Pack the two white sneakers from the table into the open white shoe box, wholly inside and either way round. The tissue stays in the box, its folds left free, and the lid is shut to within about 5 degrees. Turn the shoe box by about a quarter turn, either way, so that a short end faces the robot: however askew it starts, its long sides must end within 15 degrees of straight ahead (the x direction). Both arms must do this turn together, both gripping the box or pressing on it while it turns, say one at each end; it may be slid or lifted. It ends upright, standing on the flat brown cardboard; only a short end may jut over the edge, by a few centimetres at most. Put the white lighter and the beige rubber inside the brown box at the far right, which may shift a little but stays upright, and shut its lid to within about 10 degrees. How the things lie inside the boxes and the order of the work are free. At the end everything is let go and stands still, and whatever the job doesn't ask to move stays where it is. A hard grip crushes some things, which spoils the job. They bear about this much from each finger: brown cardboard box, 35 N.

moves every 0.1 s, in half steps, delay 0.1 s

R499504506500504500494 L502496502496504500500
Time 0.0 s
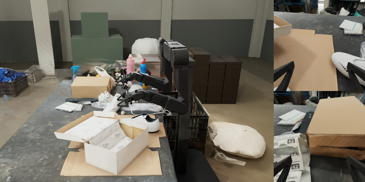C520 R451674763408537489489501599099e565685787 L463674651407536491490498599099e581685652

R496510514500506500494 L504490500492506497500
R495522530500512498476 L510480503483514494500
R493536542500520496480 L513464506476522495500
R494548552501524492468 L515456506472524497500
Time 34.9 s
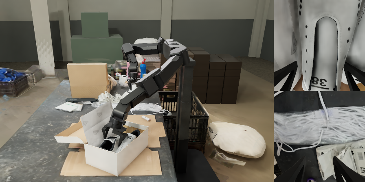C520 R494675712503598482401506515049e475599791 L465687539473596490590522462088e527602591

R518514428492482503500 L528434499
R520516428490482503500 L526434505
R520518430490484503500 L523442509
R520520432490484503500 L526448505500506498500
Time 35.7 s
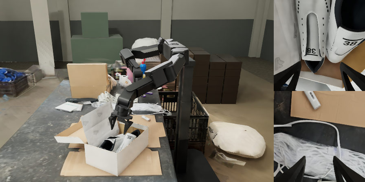C520 R504679686507594467401501484049e473608770 L475669536478597488589515458070e542589584

R516530431485486494500 L561496444491504489480
R514532431483486494500 L565494437491502489487
R511534435483486492500 L565494437491500491482
R509536435483486492500e514552463 L565496439491498491489
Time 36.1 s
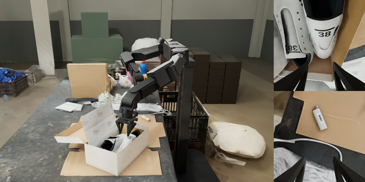C520 R509682673516588456405502469049e474613762 L484669528484597483587506451043e543589584

R509536437485488492500e516552464 L553498456493498491490
R509532441485492492500 L540498468494496495500
R501524452488494497500 L528500481
R500522462492496495505 L526502485
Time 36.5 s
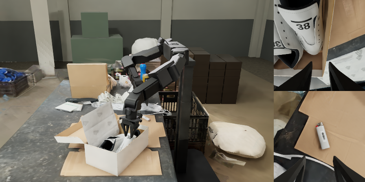C520 R512687662525581448409501458049e476620756 L489668522488597479587500450030e544589583

R502522468492496495505 L524502487
R501520472494496497500 L523502489
R501518476496498498500 L523502489
R500516478496498498500e511532491 L523502489
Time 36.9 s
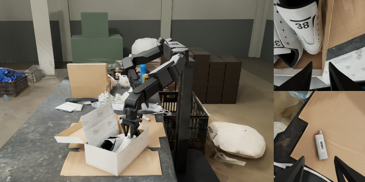C520 R513689656530578444412500453053e478622752 L490668521488597479587500450030e544589583

R504518484e513534495 L519502492
R502514480497502494500 L508502497
R500510480496498498500
R498510478496500498500
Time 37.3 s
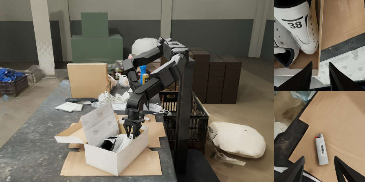C520 R514691654533576444413500450053e479625750 L492668520488597479588500452030e546589583

R500510486
R499510492
R501508494
R501508494
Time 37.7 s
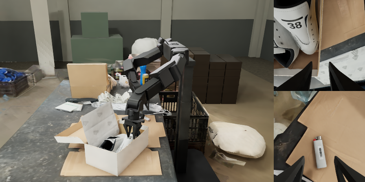C520 R514691653533575443414500450053e479625749 L492668520489597479588500452030e546589583

R500504496
hold
hold
hold
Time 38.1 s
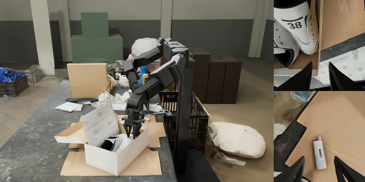C520 R514692652533575443413501450053e480627748 L492668520489597479588500452030e546589583

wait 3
R503510494
R507520489
R514538481
R516550480
R509552491e522540486
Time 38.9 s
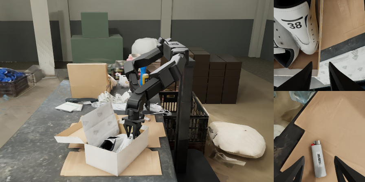C520 R516695648533574442413500450053e482629746 L492668520489597479588500452030e546589583

R500544502e516536500
R494534503
R488530503
R494524503
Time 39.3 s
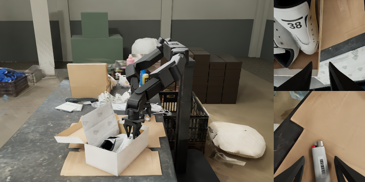C520 R517703647534574442413500450053e485635744 L492668520489597479588500452030e546589583

R500518504
R504512504500498500495e508516505
R502508504500498500495e505516507
R504508504502502498492
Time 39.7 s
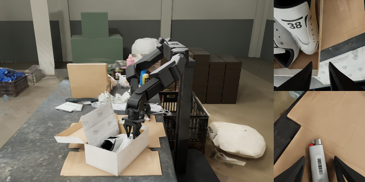C520 R517705647534574442414499449050e486637743 L492668520489597479588500452030e546589583

R497506506502502500492
R499504506502500500492
R501506506502500500492
R499506506502500500492
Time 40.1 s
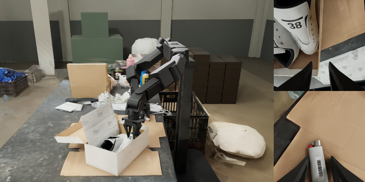C520 R516705647533574442413500450039e486638744 L492668520489597479588500452030e546589583

R501504506502500500492
R501504506502500500492e505514509
R503504506502500500492e505516511
R502494504502504498492
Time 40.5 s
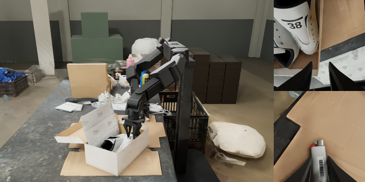C520 R517705647533575442414499450027e486638744 L492668520489597479588500452030e546589583

R500484504504504500492
R495462506510510503495
R493438507513514506495
R490426519511512505506
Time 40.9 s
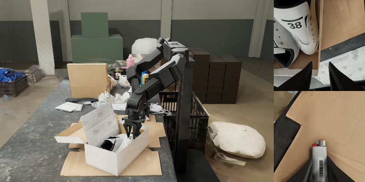C520 R517704649529580448411503455024e487639745 L492668520489597479588500452030e546589583

R481426528509510507500e482484538
R473440547511512507500e482490552
R472450557509516505500
R477454562511512505500
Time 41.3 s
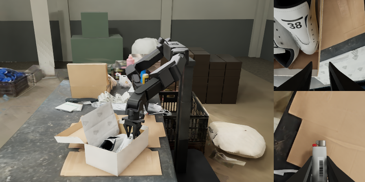C520 R514695656520587456406504465024e484637752 L492668520489597479588500452030e546589583

R473450561513512508500
R470446557511512509500
R473448559511512507500
R473452559511512507500e485474545
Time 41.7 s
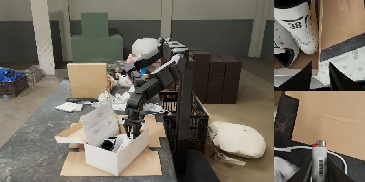C520 R509689670513593466403504475024e481635760 L492668520489597479588500452030e546589583

R474454549509510509500
R482462534505508507500
R483466528504506504500
R483470526504506504500e480450514
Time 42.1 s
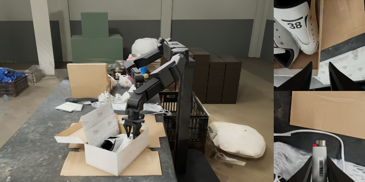C520 R506685679507596474402503482024e479631766 L492668520489597479588500452030e546589583

R479472524503506506500e479440512
R479474524505502509500
R490480519
R490484517502502502500
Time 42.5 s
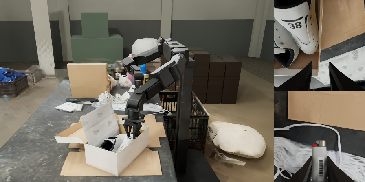C520 R504681683505597477401502486024e477624768 L492668520489597479588500452030e546589583

R488482515502504504500e486450502
R487480513502504504500e484442498
R484478518503500508500
R493484511
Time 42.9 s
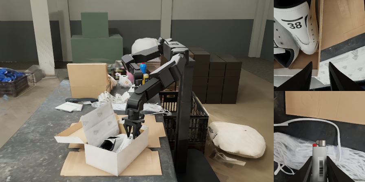C520 R503680686504598480401501488024e475619768 L492668520489597479588500452030e546589583

R495488508
R492488503e494474499
R492488503e494474497
R490486503
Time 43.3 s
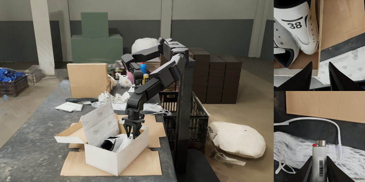C520 R503680687504598480401502489024e475618769 L492668520489597479588500452030e546589583

R494486499
R496490500
R494492499
R496496500
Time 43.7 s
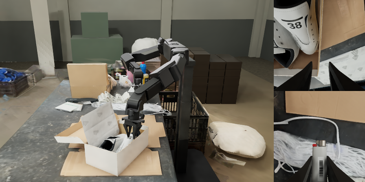C520 R502679687503598480401500488024e474616769 L492668520489597479588500452030e546589583

hold
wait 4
R497500510502504500500 L498516500
R494498519504506498500 L496532498
R487496541506512497500 L498544496
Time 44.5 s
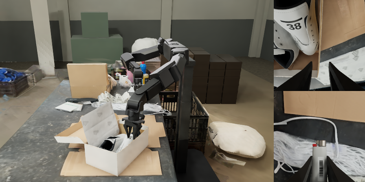C520 R502679688502598480400500490024e474615770 L493670520489597479588500452030e545590583

R480494556506518497500e497476546 L490544499
R479492566507520495500e498470556 L488540501
R474492570508518499500 L492536499
R480496568509520495500 L492522497
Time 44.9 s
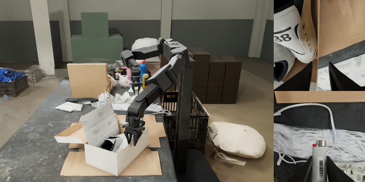C520 R497677699502599484400503504024e474611779 L493679520490597479587499451030e541596584

R482496570509520493500 L494512497
R479492566507520495500 L490504499500500502470
R477490566506520497500e510464555 L490500503500502502470
R477490566506520497500e510460553 L492498501500500500484
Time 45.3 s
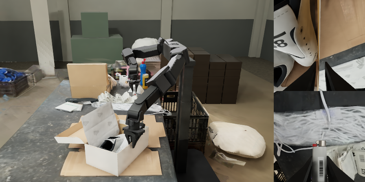C520 R493676713505599489402507519024e476608792 L492682520489597479587499450009e539598585

R474490570510520499500
R478496570509522495500 L500498496
R482496570509520493500 L498498496
R476494570509520495500 L496498504
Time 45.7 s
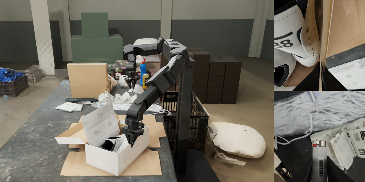C520 R488675726507600494406508534024e479602803 L492682520489597479587499450003e538598585

R476492568508520497500e521466549 L493498511
R477492566509522495500e521462545 L482498532
R472494569508522497500 L472500549
R474498570509522495500 L465500564504506502498
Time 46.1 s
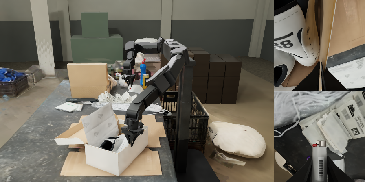C520 R484672740509600498413509548024e484597813 L492682521491597477589498454003e539597585

R472498573509524495500 L460502570504508502498
R466496571508524497500 L457502578506510503498
R464496574510526497500e526468535 L459502578506510501498
R466496573511526495500e525464529 L459502578506510501498
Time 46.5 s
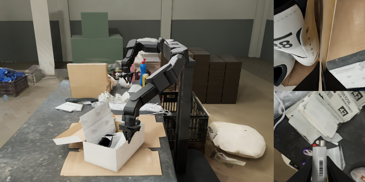C520 R481671753514599501421510561024e490594823 L487682530491597476589497455003e541594584

R462496574510524497500 L459500576506508503498
R462500574508524497500 L459500576506508503498
R462500574508526497500 L455500580506508503498
R456498570506524503500 L453500583506510503498
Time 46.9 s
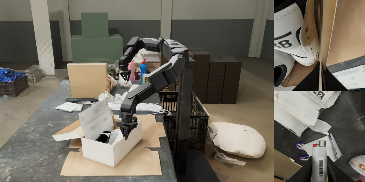C520 R476670766517599504431509572024e495589829 L484682539492597475589496455003e541593584

R453498565504522504500e522476519 L446500589506512503498e489504505
R447500565503522506500e518478516 L441500594506512503498e483506506
R439500564503520510500 L441504596508512503498
R435502557500520514500 L450506591508510501498
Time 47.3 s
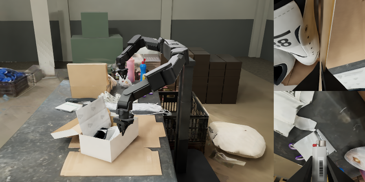C520 R468669777515599503441507580024e500585833 L478681549491596475589497455003e540593585

R432502551500522514500 L454504585506510501498
R426500534500522516500 L454502585504510502498
R423500526498524516500 L452500589504510502498
R422504513498524516500 L452502591506512503498
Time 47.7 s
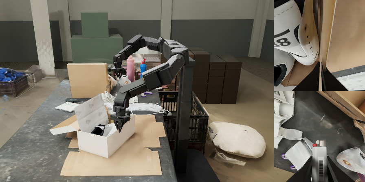C520 R456669785505600500452502587024e502585835 L473681559491597476590497456003e537593586

R419506503498524516500 L452502591506512503498
R423512489498520514500 L456502588506510501498
R423514489498520514500 L458502588506510501498
R424512496496522516500 L458504586504508500498
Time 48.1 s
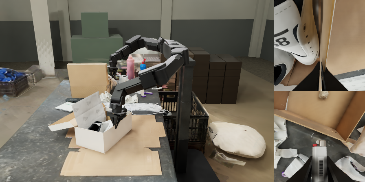C520 R441668786491600499466498594024e499586832 L467681569491597476589497455003e532594588

R424512498496524516500 L460504588504510500498
R426514496496524514500 L458504588506510501498
R424514492498522514500 L460502588506510501498
R425518488498520514500e466538462 L462502584504508500498
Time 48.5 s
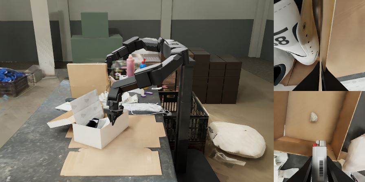C520 R426668786478598498482498598024e494589827 L461681580491597476589497455003e527595591

R427522488497520512500e468542460 L462502586504508500498
R431534486497516508500 L462504586506510501498
R435538485499514506500 L462502586506510503498
R438546477500512504500 L464502585504508502498
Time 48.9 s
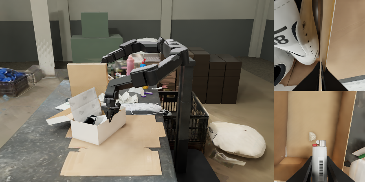C520 R412670784469595500494498600024e488595820 L455681590490597476589498454003e521597595

R443554474500508502500 L464502585504508500498
R444558476500508502500 L464502585506508501498
R444556480500510502500 L465502581506506501498
R453562485500510500500 L468502573504504500498
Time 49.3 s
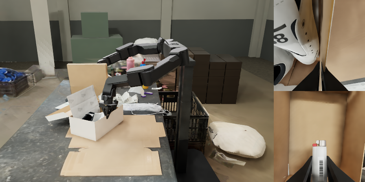C520 R400677779465594500498499600024e481601808 L450681602489597476588498453003e515599600

R461568488500508500500 L468500569
R478580498500506498500e489562440 L476502556504504500498
R491588507500506496500e494564447 L483502544504504500498
R499590508500506496500 L491500527
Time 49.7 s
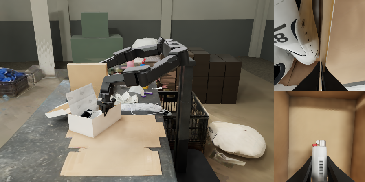C520 R392687776463593500499500600024e477609795 L445681611489597477588499452003e511601604

R499586506502506496500 L494502519e491486509
R500564500 L494502517e491484509
R504550502502506498500 L497500512
R505530507 L496498514
